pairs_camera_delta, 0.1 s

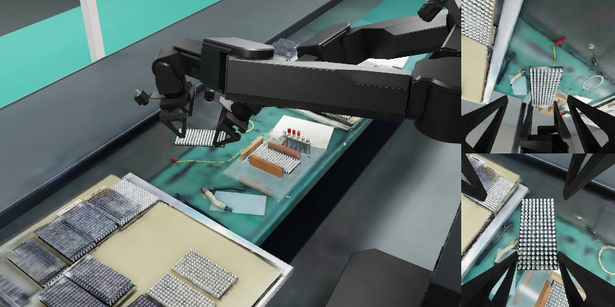R -31 -48 1304, -59 60 54, 12 -59 80, 67. L -118 -79 1273, 21 79 57, 10 -60 79, 99. Camera 892, 0 -79 -61

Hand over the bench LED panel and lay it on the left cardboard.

R: position x=-4 y=-2 z=-9 rotation rx=+0.7 ry=-0.9 rz=+0.2 grip=-11 | L: position x=-1 y=+0 z=+2 rotation rx=+0.5 ry=-0.1 rz=+0.1 grip=+1
